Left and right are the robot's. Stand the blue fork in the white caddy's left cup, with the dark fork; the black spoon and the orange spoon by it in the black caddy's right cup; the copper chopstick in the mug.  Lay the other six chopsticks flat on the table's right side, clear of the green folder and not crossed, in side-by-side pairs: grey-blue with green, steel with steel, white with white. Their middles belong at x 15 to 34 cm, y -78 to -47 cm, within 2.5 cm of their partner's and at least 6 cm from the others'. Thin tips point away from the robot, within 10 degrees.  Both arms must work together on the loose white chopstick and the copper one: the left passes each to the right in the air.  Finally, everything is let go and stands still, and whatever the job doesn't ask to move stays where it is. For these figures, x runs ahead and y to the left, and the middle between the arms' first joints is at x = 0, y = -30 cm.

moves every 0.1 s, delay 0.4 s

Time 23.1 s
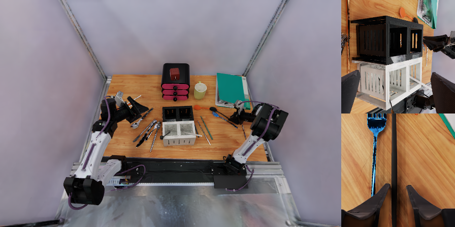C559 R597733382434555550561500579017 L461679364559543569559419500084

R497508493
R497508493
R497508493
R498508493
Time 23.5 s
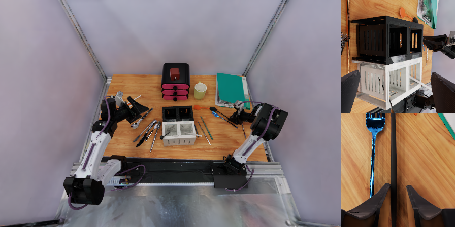C559 R597733382434555551561500579017 L461679364559543569559419500084

R500508493497501499500
R501508493496501498500
R501508493495501498500
R502508493495501498500
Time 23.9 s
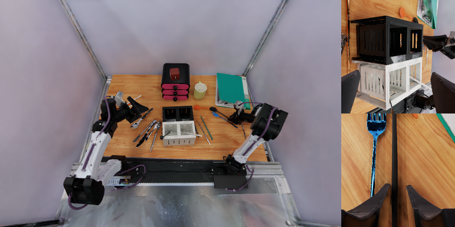C559 R596733382433552552561499580017 L461679364559543569559419500084

R502508493495501498500
R502507493495501498482
R502505493495501498482
R503505494495501497489
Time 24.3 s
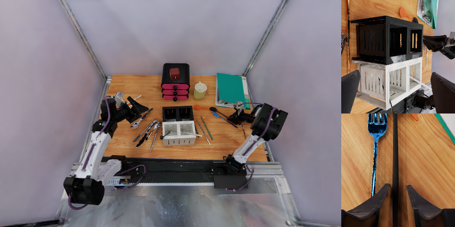C559 R596733383432551553560498580017 L461679364559543569559419500084

R504504495495501496494
R504502495495501496494
R504501495495501496494
R502487494495501496494
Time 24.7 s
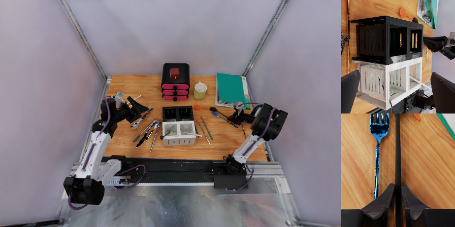C559 R595733382432551552560499580007 L461679364559543569559419500084

R499474494494501495494
R490455490492502492494
R482438491492502490494
R474426492492503489494
R470424490491505489494
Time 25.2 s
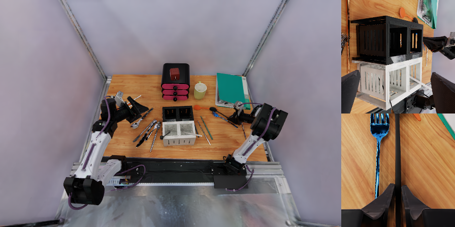C559 R595733382432551552560499580007 L461679364559543569559419500084

R470427489489507490494
R470428488489509490494
R471429486488510489494
R471428485488510489494
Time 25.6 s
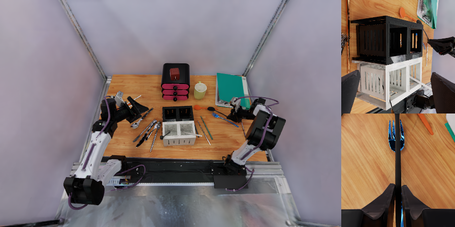C559 R588719378437562546559500581007 L461679364559543569559419500084

R470429483489511488494
R470430481489511488494
R469443478490511489494
R470453478491511490494
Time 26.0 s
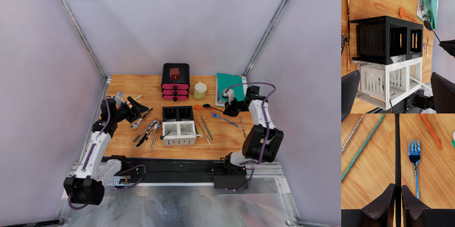C559 R578702375444572541560501580007 L461679364559543569559419500084

R474466479491512491494
R473473480492511491494
R470476484494511491494
R468478485496511492494
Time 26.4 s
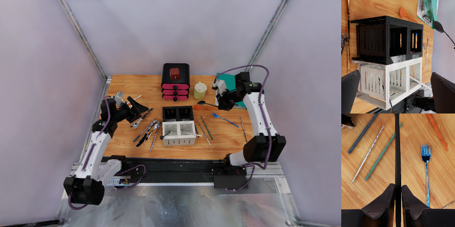C559 R564682371455583534561501579007 L461679364559543569559419500084

R479480491499510494494
R483480494500511495494
R485480496501510496494
R482479497501509496494
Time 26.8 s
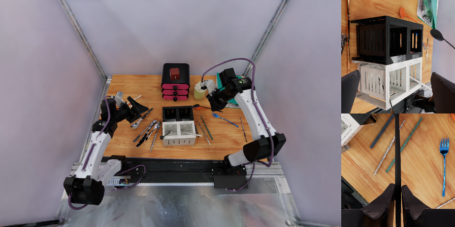C559 R552677364464590525563503577007 L461679364559543569559419500084

R481480496502507498494
R486481497502507498494
R491482499503507499494
R492483500504506499494
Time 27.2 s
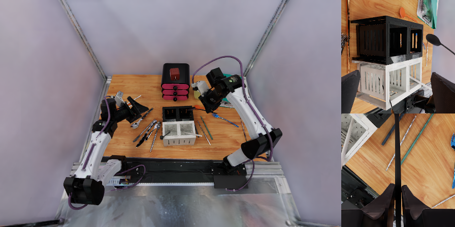C559 R545675360472593522567503575007 L461679364559543569559419500084

R493483501504506500494
R493483501504505500494
R492483502505505501494
R492483502505504501494
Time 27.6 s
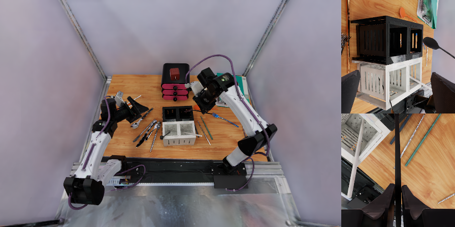C559 R540674358476595519568502573007 L461679364559543569559419500084

R494484502505504501494
R497484504505504502494
R499485505506504502494
R500485505506503502494
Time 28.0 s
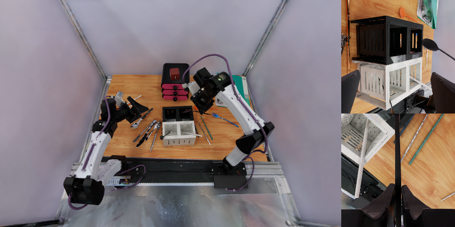C559 R537673357478596518569502572007 L461679364559543569559419500084

R500485505506503502494
R500485505506503503494
R499487505506502503494
R500492503504501502494
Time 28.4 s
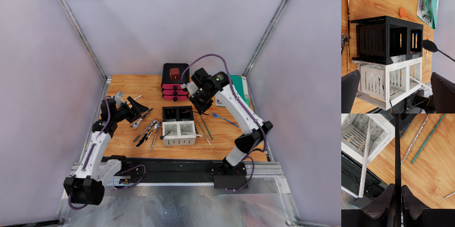C559 R536673356479596517570502572007 L461679364559543569559419500084

R500494501503501501494
R500495501
R500495501
R500497500
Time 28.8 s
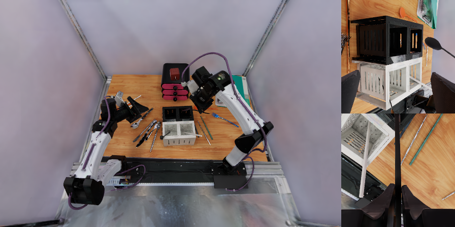C559 R536671357478595520571501570007 L461679364559543569559419500084

R499497500
R499498500
hold
hold
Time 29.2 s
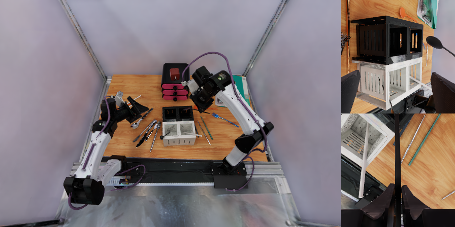C559 R536670358479595522572500570007 L461679364559543569559419500084

hold
hold
hold
hold
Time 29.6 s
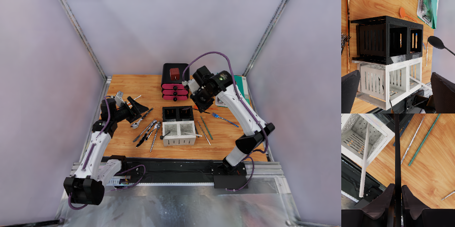C559 R536669358478595523572500570007 L461679364559543569559419500084

hold
R499504501498500499494
R498508502497500498494
R496517504494500495494
R493527507491500492494
R490539511488500489494
R488547514487500488494
R491539511490501490494
R492535510492501492494
R494532508493501493494
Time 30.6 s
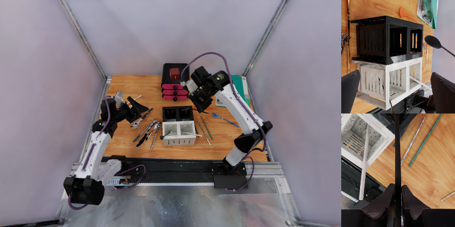C559 R535672359480596520571500570007 L461679364559543569559419500084

R495532507493501493494
R496533506492501493494
R498531504492501493494
R499527501493501493494
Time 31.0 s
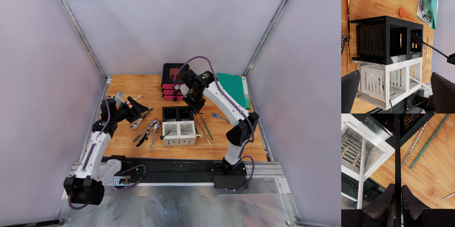C559 R531681362488598512571500571007 L461679364559543569559419500084

R500524500493501494494
R500522499494500494494
R500521499493500495494
R500521499493500495494
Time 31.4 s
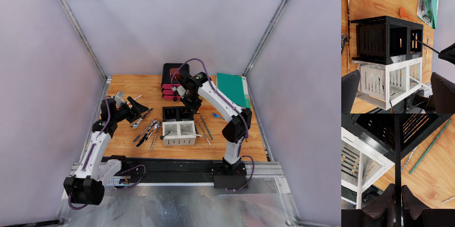C559 R529688365491599509571500570007 L461679364559543569559419500084

R500522499493501495494
R500518498494500496494
R501514497495500496494
R502512496495500497494
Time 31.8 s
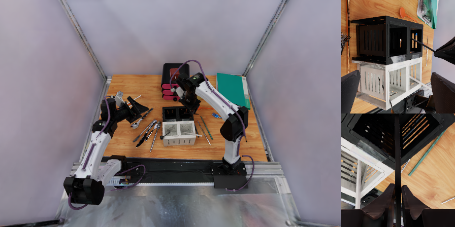C559 R528691366494600508571499570007 L461679364559543569559419500084

R502511496495500497494
R502512496495500497494
R502512496495500497494
R502511496495500497494
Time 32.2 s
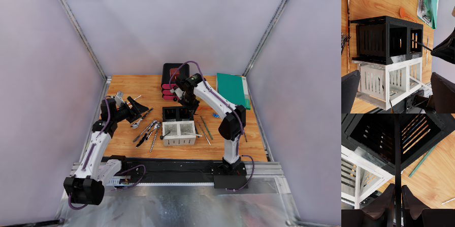C559 R527693367495600506571499570007 L461679364559543569559419500084

R502508495496500497494
R502504496497500498494
R502501496
R502499497
R502499498
R502500498
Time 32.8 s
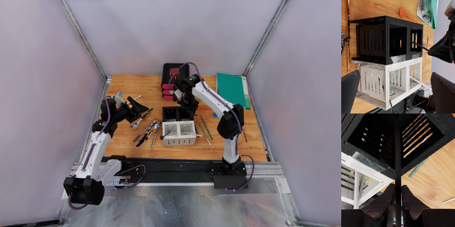C559 R527696367497600504571499570007 L461679364559543569559419500084

R502500498
hold
hold
hold
hold
